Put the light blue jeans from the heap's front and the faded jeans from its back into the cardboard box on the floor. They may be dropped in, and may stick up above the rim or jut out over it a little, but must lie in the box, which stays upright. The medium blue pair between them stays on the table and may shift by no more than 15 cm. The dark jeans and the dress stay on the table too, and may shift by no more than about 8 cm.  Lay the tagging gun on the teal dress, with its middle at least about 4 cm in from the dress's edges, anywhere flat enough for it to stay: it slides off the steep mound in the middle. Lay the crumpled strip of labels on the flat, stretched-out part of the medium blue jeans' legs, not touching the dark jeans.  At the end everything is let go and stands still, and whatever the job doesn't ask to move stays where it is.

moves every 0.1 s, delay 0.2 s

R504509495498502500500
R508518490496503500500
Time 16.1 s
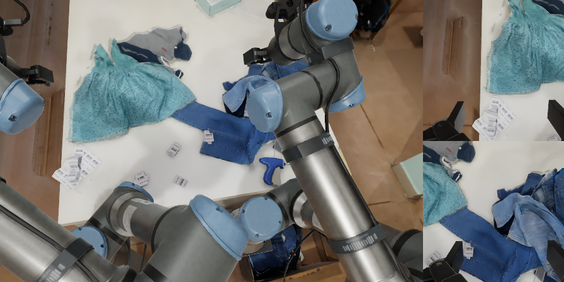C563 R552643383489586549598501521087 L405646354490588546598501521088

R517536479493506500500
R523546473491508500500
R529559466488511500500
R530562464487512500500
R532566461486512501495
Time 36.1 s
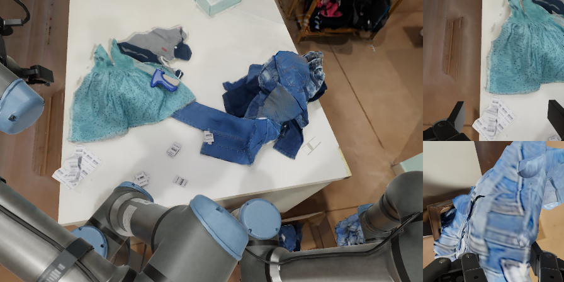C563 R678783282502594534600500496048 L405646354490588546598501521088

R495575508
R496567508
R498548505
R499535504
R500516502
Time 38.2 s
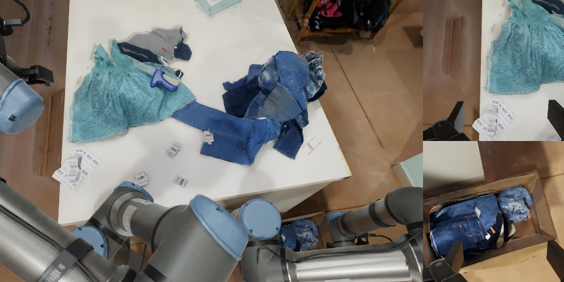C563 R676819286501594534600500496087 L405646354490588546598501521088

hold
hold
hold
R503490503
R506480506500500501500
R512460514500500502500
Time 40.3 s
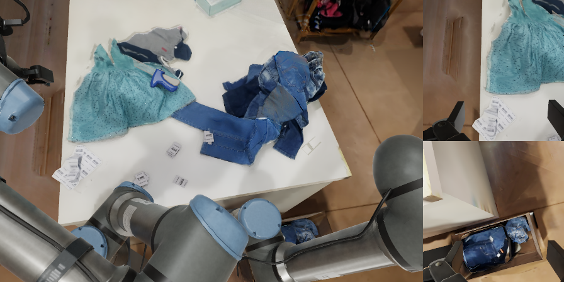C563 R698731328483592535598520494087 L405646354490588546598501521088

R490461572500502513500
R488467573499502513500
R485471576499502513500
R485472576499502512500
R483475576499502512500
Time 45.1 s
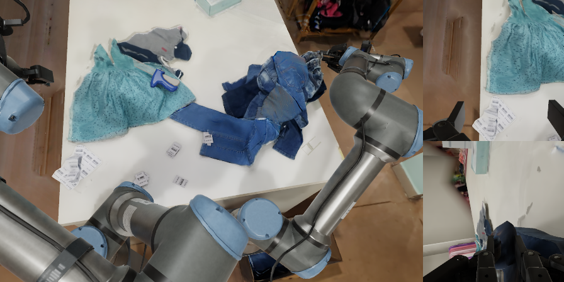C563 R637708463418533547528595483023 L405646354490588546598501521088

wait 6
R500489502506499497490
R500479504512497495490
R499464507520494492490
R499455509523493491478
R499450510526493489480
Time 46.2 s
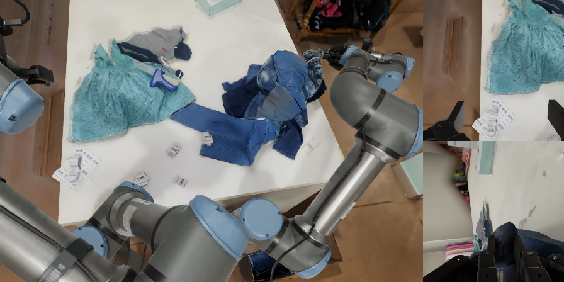C563 R637703464418531548533594495020 L405646354490588546598501521088

R500451509525493489484
R499449509522492489486
R500446509518491489487
R500443508515490488487
R501444507514489487488
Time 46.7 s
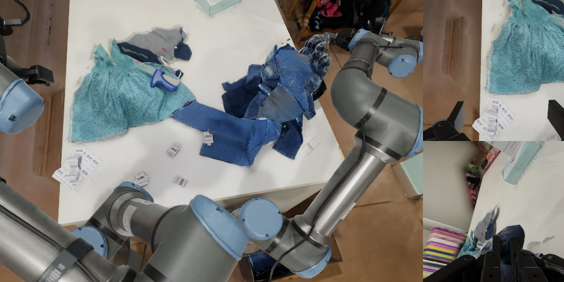C563 R637682468417528548546583532012 L405646354490588546598501521088

R502445502512492486490
R504444498511495484490
R510444490510499482490
R515441485511500480490
R529455477507513487490
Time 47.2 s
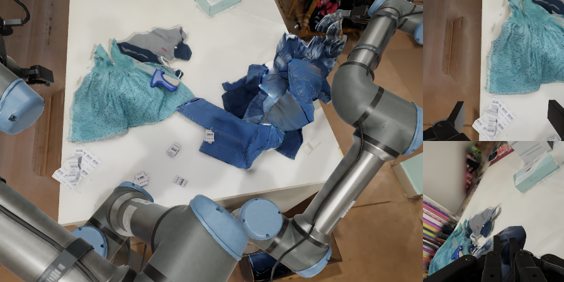C563 R639657469419538544558563552010 L405646354490588546598501521088

R525473481504513494490
R534482476500523500490
R545481470501528500490
R563481458500538500490
R561487450501536500490
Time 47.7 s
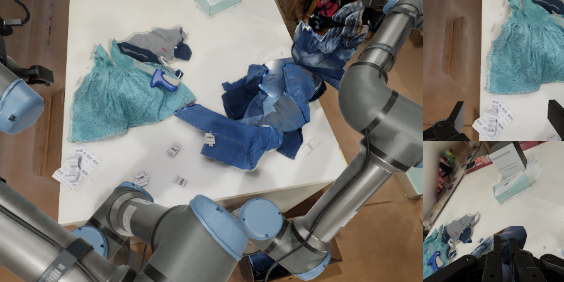C563 R652644460438545565577553537010 L405646354490588546598501521088

R556491445500533500490
R544498431500523500490
R538501422500514500490
R529507414501508500490
R526508413501508500490
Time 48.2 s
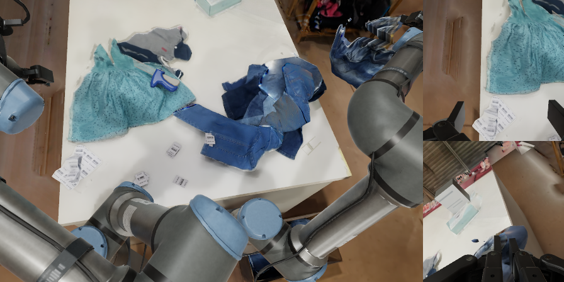C563 R676642433472545585585553500010 L405646354490588546598501521088

R523509412501508499490
R523509413500508499490
R521509413500508499490
R520509412500508500490
R515507411501507500490
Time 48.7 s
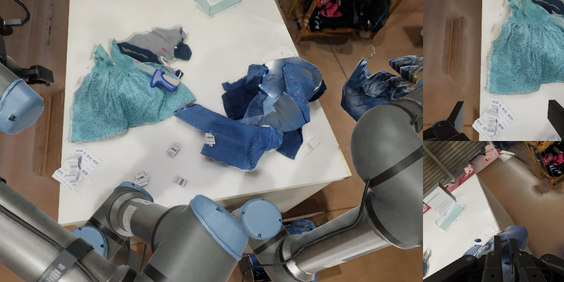C563 R688648394483545588584553489010 L405646354490588546598501521088

R511507410501506500490
R505506410501504499490
R502505409
R497504410
R494502409
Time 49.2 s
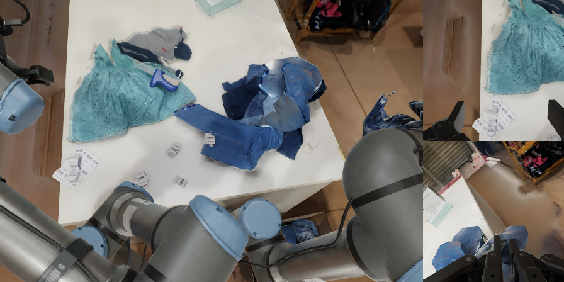C563 R693652353490544589583553483010 L405646354490588546598501521088

R493501410
R493502410
R491510412
R490519413
R486536422
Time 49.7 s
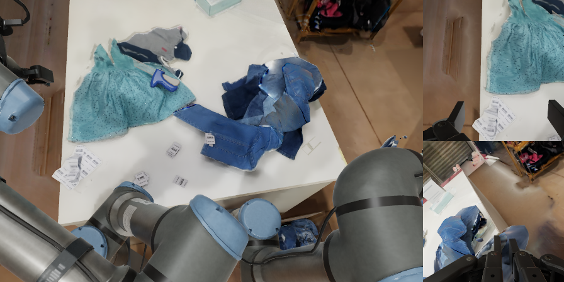C563 R690655313490544589583553483010 L405646354490588546598501521088

R484548429
R480567447
R478575459
R477583478
R477584485
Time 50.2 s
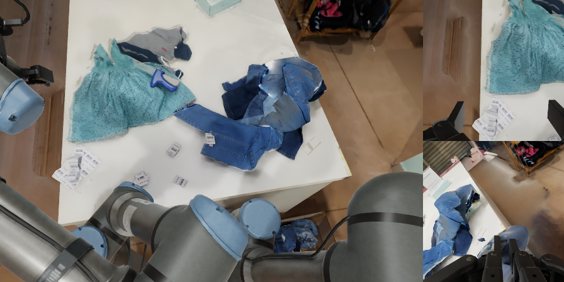C563 R683679284490544589583553483010 L405646354490588546598501521088

R477587493
R477587493
R477587495
R478586494
R477586495
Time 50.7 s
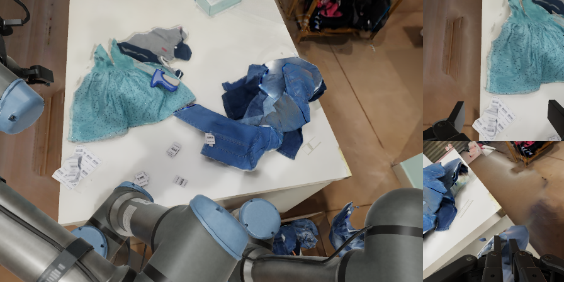C563 R672722279491544589583552483010 L405646354490588546598501521088

R477587494
R477587495
R477587495
R477586498
R476587500
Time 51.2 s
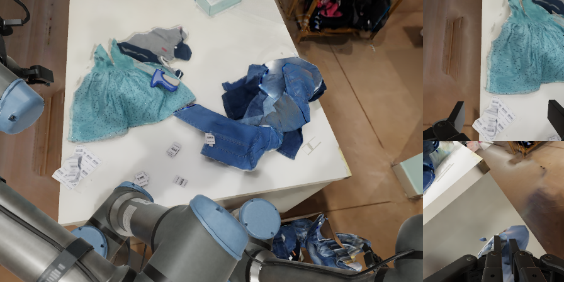C563 R663757277491544589584552483010 L405646354490588546598501521088

R477587503
R476587505
R477586508
R477586510
R477585512
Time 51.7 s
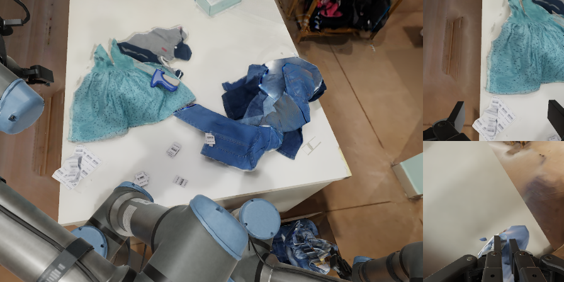C563 R651801279491544589583552483010 L405646354490588546598501521088

R477585513
R477585513
R477586513
R483581514
R489576514
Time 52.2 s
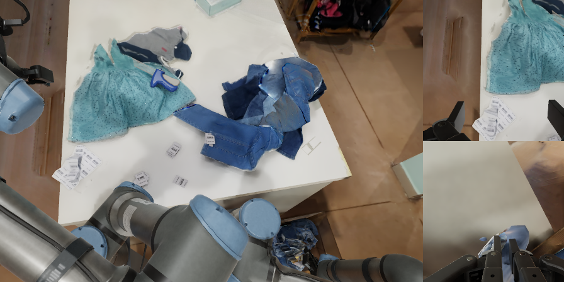C563 R642836284491544589584552483010 L405646354490588546598501521088

R513560515499500507490
R532547515497500514490
R555532515496500520490
R560528514495500520490
R564524514496500520490
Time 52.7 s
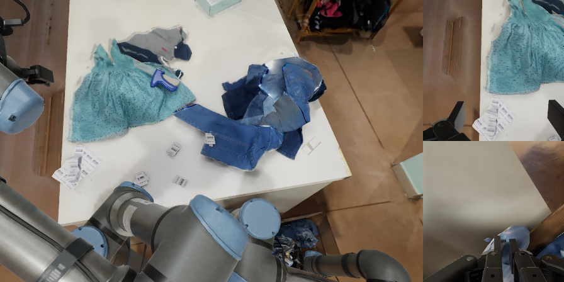C563 R649863290484545588575563481010 L405646354490588546598501521088

R563523514496500519490
R549518511497500515490
R537513508497500511490
R517506504499500505490
R508503502
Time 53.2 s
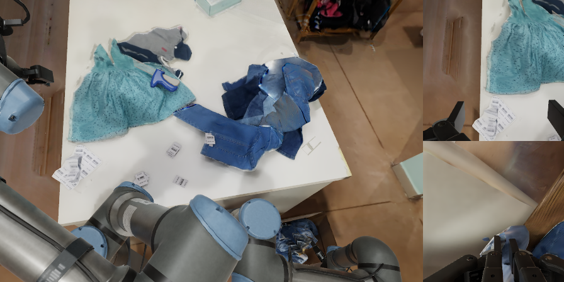C563 R674872296472544585556579477010 L405646354490588546598501521088

hold
hold
hold
hold
R500499500500500500540
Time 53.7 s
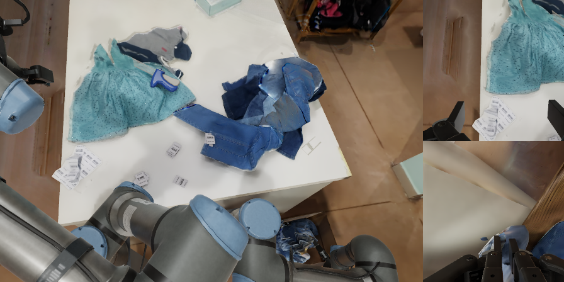C563 R675873297471544585555580477010 L405646354490588546598501521088

R500498500500500500540
R500498500500500500540
R501498499500500500535
R502498499500500500522
R502498499500500500509
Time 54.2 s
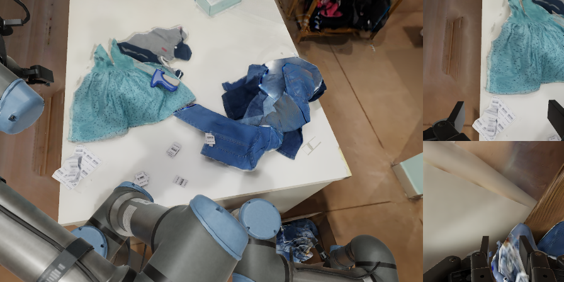C563 R675873297471544585555580477047 L405646354490588546598501521088

R502498500
R501498500
hold
hold
hold
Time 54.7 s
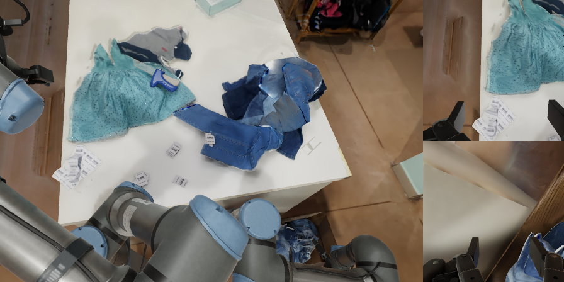C563 R676872297471544585555580477056 L405646354490588546598501521088

hold
hold
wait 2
R500488500
R500477500
R501458499
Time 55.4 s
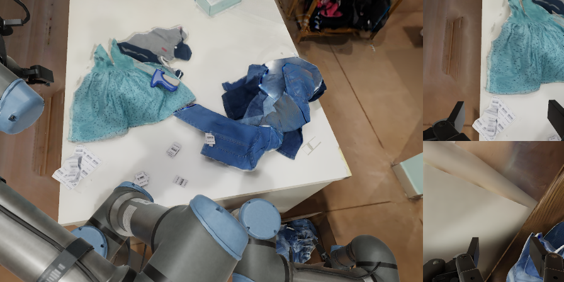C563 R675870297471544585555581477056 L405646354490588546598501521088

R501448499
R501446497489503496506
R501453495479506492506
R500458494470510490512
R501458493469510489506
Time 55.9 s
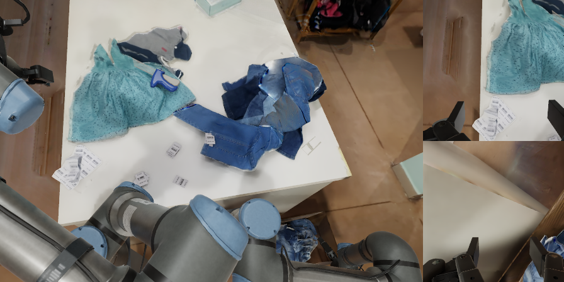C563 R675851296476555580557575466062 L405646354490588546598501521088

R500457493468510489512
R501457492469509489506
R500457492469510489512
R501457492469510489506
R500461493471509490510
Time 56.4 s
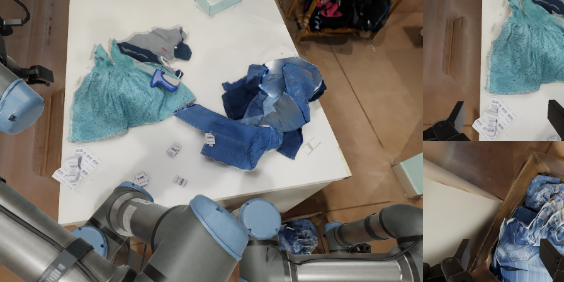C563 R675832292499589546559538428075 L405646354490588546598501521088

R501465494475508491505
R500476496482506494506
R500482497488504496500
R500492499495501498500
R500496500
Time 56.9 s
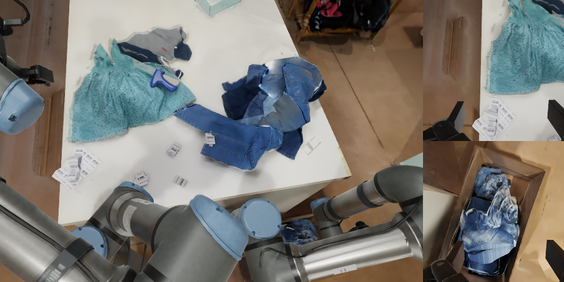C563 R675818289514598511552502414087 L405646354490588546598501521088

hold
hold
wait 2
L500511498498497499500
L501521495496494498500
L501542491493487495493
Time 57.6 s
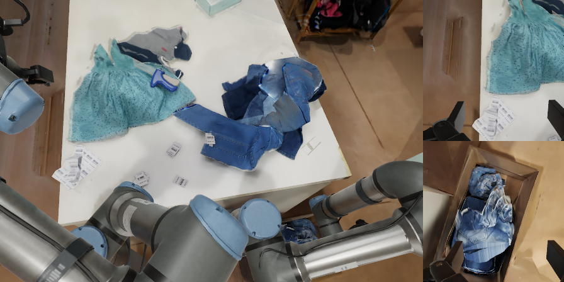C563 R675816289515598509552500415087 L405647354490589545598500521088

L502554488491483494493
L502567486489480492489
L503570485488479492495
L502573484488478491490
L503573484488478492494
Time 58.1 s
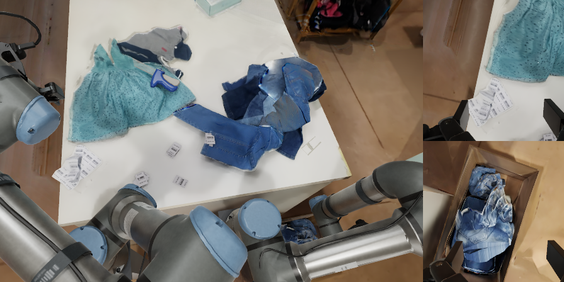C563 R675817289515598509552500415087 L406671349489595529589496546076

L502573484488478492490
L503572484488478492495
L503566485489480492492
L503560486490482493500
L502544490492487495494
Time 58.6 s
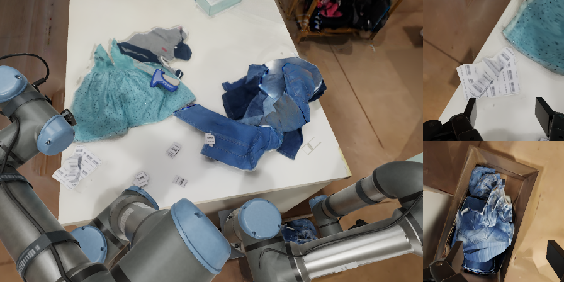C563 R675817289515598509552500415087 L407706341496600507565497576064

L502532493494490496500
L501514497497496498500
L501507499
hold
hold
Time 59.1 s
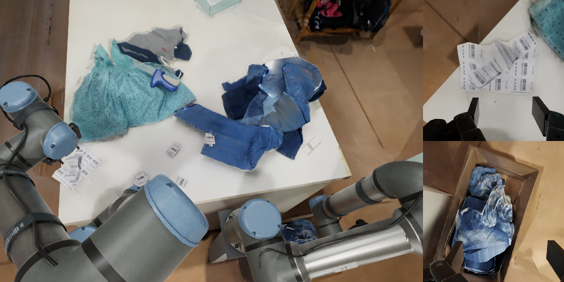C563 R675817289515598509552500415087 L408717339500600500556500583060

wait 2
L498511501
L496522503
L492541505
L490551507
L492554505
L495548504
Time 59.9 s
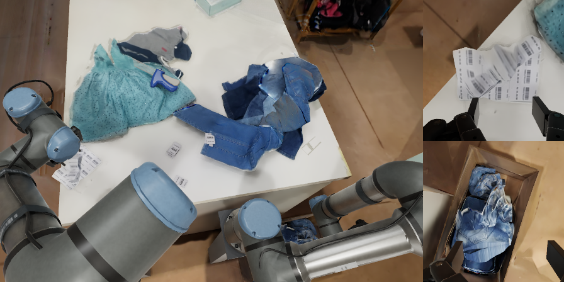C563 R675817289515598509552500415087 L405729340500600500557500582060

L498535501
L499526500
L500512500
L500505500
hold
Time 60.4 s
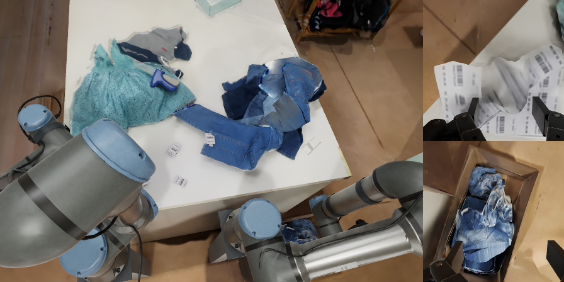C563 R675817289515598509552500415087 L404744341500600500557500582060

hold
L495500498500506500500
L490500497500511500500
L487500496500521500500
L488500497500527500500
L491500497500531500500
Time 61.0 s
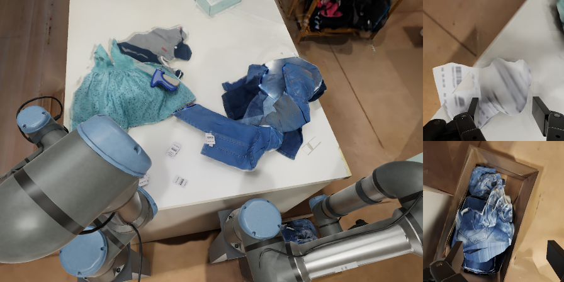C563 R675817289515598509552500415087 L401744341500600500566500575060

L493500498500531500500
L495500498500524500500
L496500499500518500500
L497500499500508500500
L499500500500503500500
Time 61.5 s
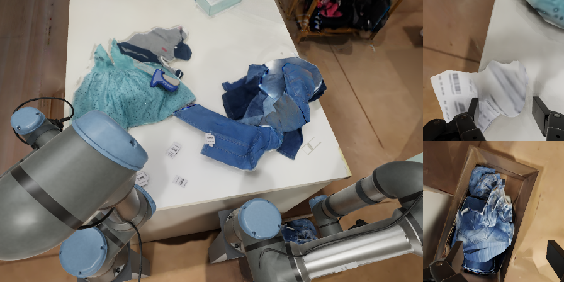C563 R675817289515598509552500415087 L399744340500600500591500541060

L499499500
hold
hold
L499488500
L499476500
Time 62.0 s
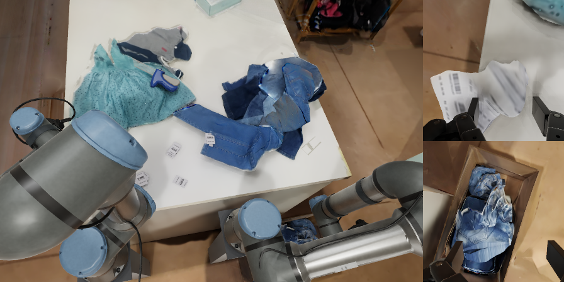C563 R675817289515598509552500415087 L398744339500600500592500539060

L495469498502500498500
L491471496503500495500
L482482491507499486495
L477490487509499479495
L470498482512498473491
